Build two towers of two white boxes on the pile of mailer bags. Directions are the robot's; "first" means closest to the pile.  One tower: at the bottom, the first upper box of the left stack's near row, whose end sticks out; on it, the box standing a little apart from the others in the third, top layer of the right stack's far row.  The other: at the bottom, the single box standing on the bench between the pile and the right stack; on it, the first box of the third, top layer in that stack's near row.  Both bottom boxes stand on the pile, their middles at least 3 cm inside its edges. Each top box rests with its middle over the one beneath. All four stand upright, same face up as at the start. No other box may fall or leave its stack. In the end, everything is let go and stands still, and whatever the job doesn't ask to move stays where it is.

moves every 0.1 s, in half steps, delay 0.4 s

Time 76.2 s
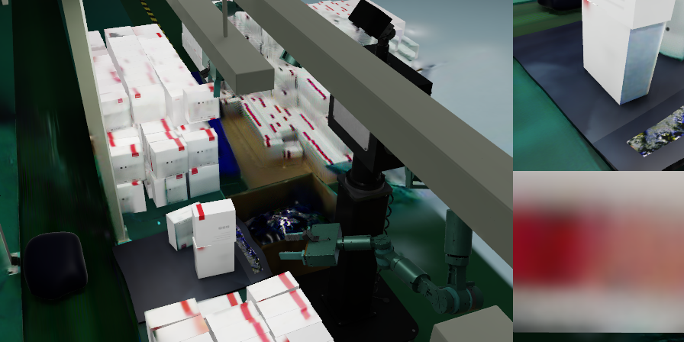C535 R459748751493600499460498592055e483682814 L522801591406526522523500597081e624777512

R429516349505490510490e428508353
R452534327502488507490e435530338
R477556315498488499490e450552333
R506574313496490494490e467568333
R532586322497492490490e485580341
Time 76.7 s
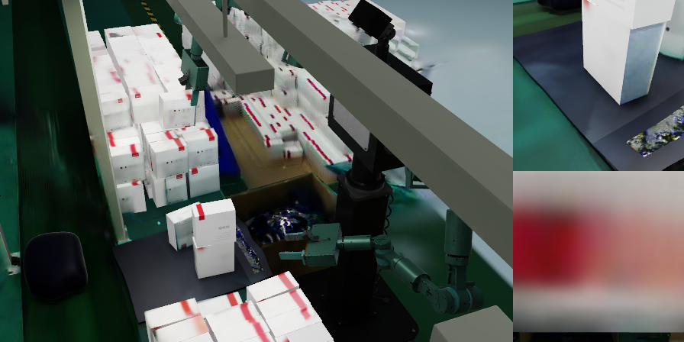C535 R437747722481598504456488589055e468681786 L522801591406526522523500597081e624777512

R553590341496492488490e503584356
R566588364497494486490e516580380
R570578395499496485490e523570402
R559558426498498487490e521554431
R536534458498498493490e514530462
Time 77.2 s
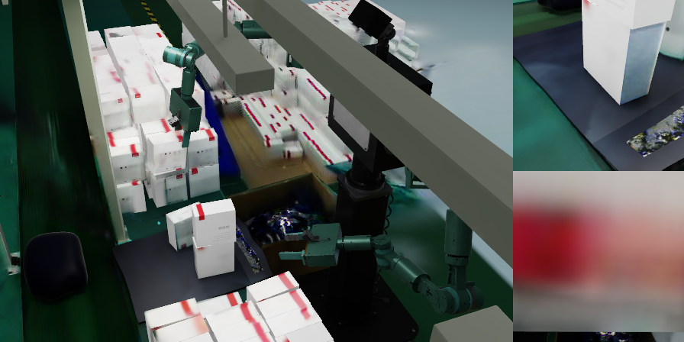C535 R439766675486599499448493585055e459695746 L522801591406526522523500597081e624777512

R514514486e505510487
R503502499
hold
hold
hold
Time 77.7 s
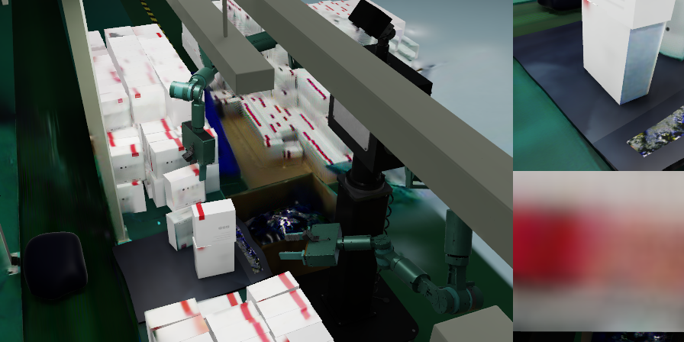C535 R452780657494600498446499584055e463709728 L522801591406526522523500597081e624777512

hold
R498510499
R498518499
R500520500
R500520500
R500518500
R500518500
R500516500
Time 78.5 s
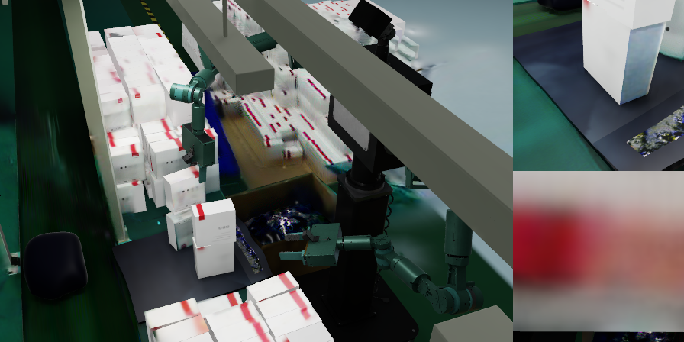C535 R452782657494600498446499584055e463710728 L522801591406526522523500597081e624777512

R500514500
R500512500
R500510500
R500510500
R500510500
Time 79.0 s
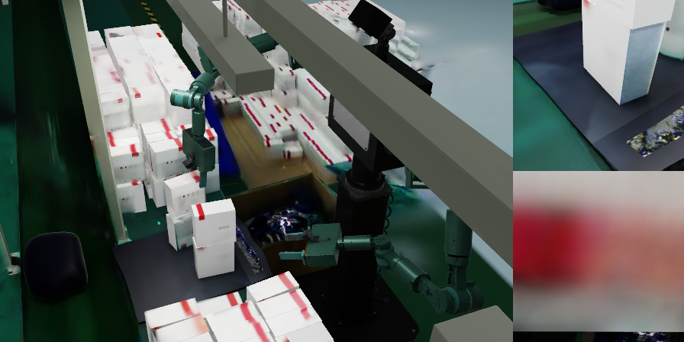C535 R452787657494600498446499584055e463713728 L522801591406526522523500597081e624777512

R500506500500500500526
R500500500500500500526
R500500500500500500518
R500500500500500500507
hold
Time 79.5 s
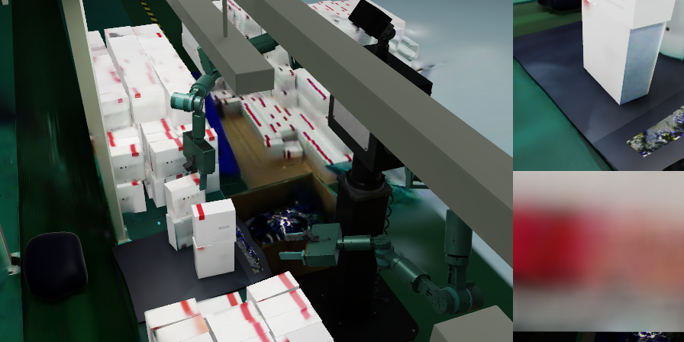C535 R451789657494600498446499584061e463714728 L522801591406526522523500597081e624777512

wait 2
R501492503
R505482504
R506478502
R503478503
R503478503
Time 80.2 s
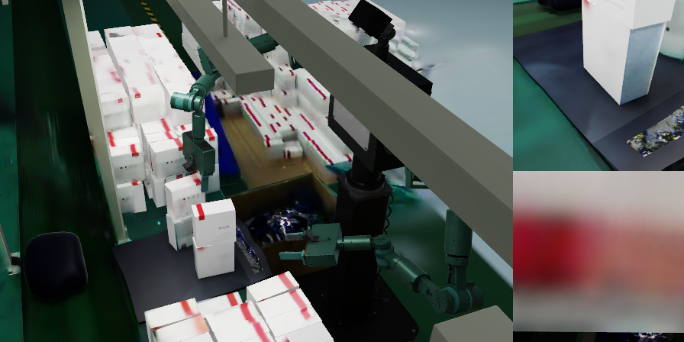C535 R451789657494600497446499584080e463713728 L522801591406526522523500597081e624777512

R504478501
R504478501
R503478503
R502478501
R502478501
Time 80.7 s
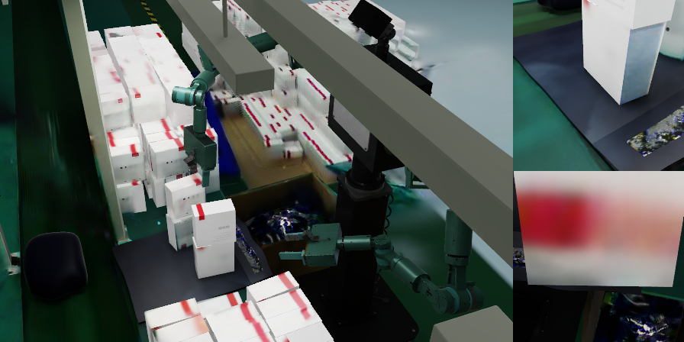C535 R453783658494600497446499584080e463710729 L522801591406526522523500597081e624777512

R501478503
R504478501
R504478501
R501478503
R500488500
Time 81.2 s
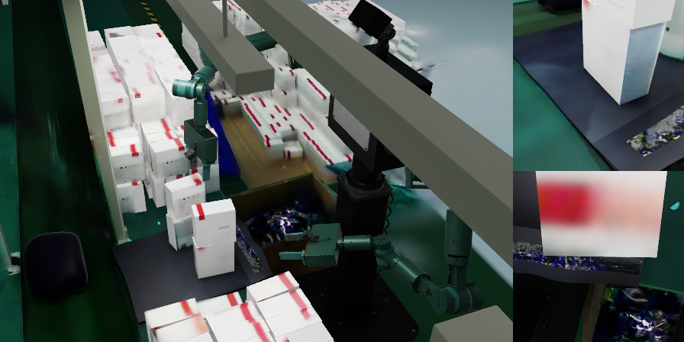C535 R453777658494600497446499584080e462707729 L522801591406526522523500597081e624777512

hold
hold
hold
hold
hold
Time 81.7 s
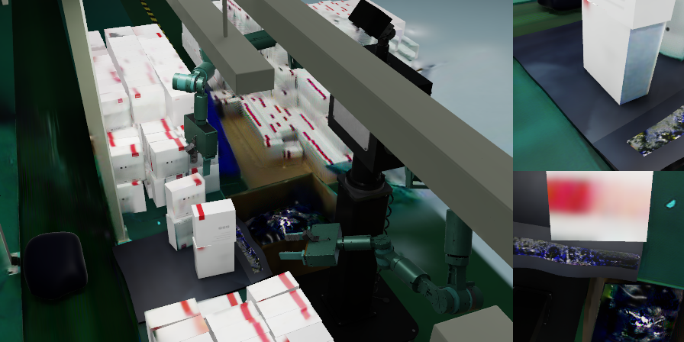C535 R454773658494600497446499584080e462705729 L522801591406526522523500597081e624777512

hold
hold
hold
hold
hold
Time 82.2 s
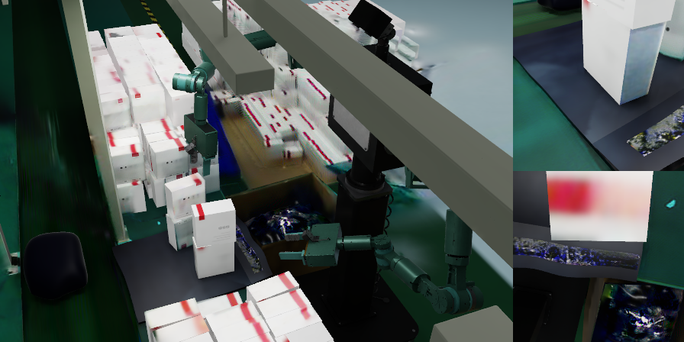C535 R454773658494600497446499584080e462705729 L522801591406526522523500597081e624777512

hold
hold
hold
hold
hold
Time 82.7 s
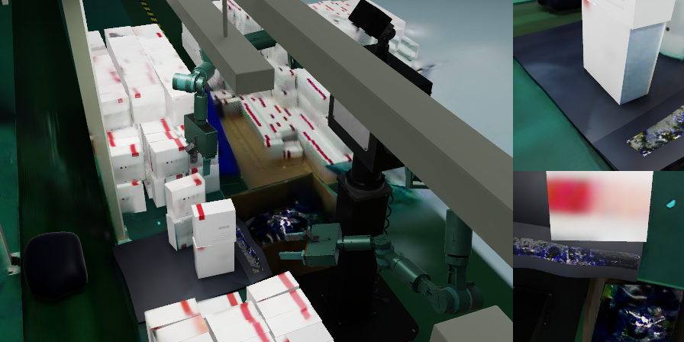C535 R454773658494600497446499584080e462705729 L522801591406526522523500597081e624777512

done
